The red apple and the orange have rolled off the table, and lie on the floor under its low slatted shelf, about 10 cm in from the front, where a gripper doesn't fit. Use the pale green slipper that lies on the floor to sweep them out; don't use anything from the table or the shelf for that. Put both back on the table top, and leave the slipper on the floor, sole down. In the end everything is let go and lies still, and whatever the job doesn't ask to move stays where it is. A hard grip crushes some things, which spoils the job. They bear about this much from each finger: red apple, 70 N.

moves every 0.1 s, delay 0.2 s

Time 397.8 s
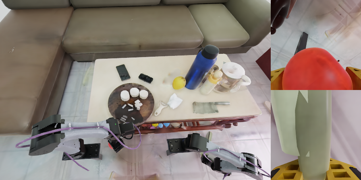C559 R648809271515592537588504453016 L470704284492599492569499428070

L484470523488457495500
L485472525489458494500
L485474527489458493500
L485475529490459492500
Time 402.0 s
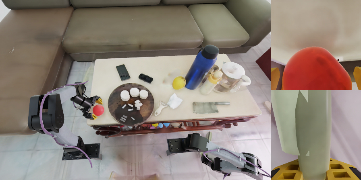C559 R648809271515592537588504453016 L440703333554583490519500598092

L488474501
L483462501
L481454498
L481453495
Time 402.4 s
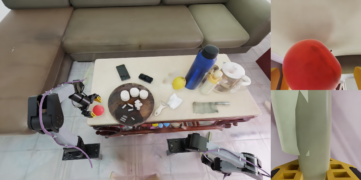C559 R648809271515592537588504453016 L438698335555583490518500598092

L483456492500503502500
L487468488499503502500
L491477487498503502500
L494486488499503503500
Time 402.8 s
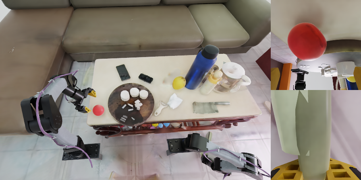C559 R648809271515592537588504453016 L433685338556583492517498599092

L495491491500503503500
L495493493501503503500
L495494495502502503500
L495494496502502503500
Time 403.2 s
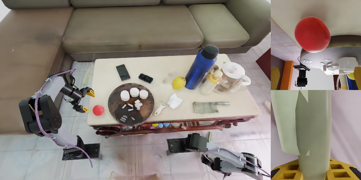C559 R648809271515592537588504453016 L433682336556582489517501598092

L495495496503502503500
L495495497502502503500
L497497498502501502500
L498499499
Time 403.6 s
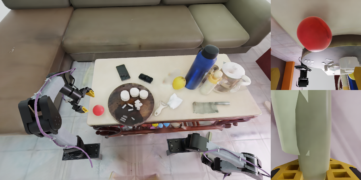C559 R648809271515592537588504453016 L432681335555583489519500598092

hold
hold
hold
hold
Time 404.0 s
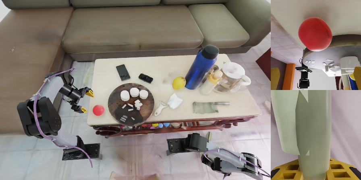C559 R648809271515592537588504453016 L431680335554584490519499598092

L504501498500501500460
L507502497501502501460
L516503492502504503460
L525505488503506504465
L538509483505510506475
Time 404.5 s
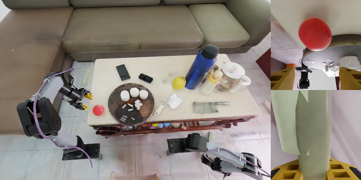C559 R648809271515592537588504453016 L432680334553584490520499598048

L544511482508511507492
L552514479511512508500
L556515478513512509500
L560516477516512509500
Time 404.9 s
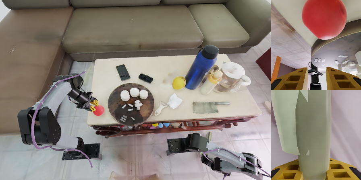C559 R648809271515592537588504453016 L444680326546588487535496594019

L563517477517512508500
L563518477518510506500
L564518477519508505500
L564520475521507503500
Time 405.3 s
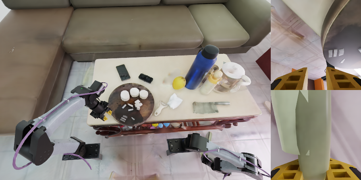C559 R648809271515592537588504453016 L464683313535593488558489581019

L567520474523507501500
L568526471523506500500
L569532470523505499500
L568541470523503497500
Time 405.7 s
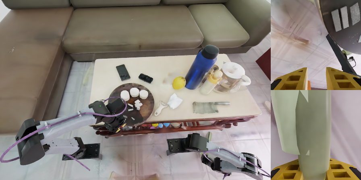C559 R648809271515592537588504453016 L483688299526596498575481564019

L568544471523503494500
L567550476522502491500
L567554479521502489500
L565559486517500485500
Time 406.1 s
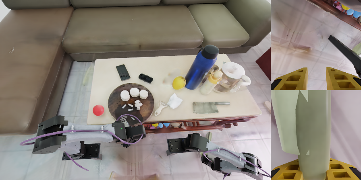C559 R648809271515592537588504453016 L500701285520597512585476547019

L565561491514499482500
L562564497510497479500
L561566499508497478500
L561567500505496476500
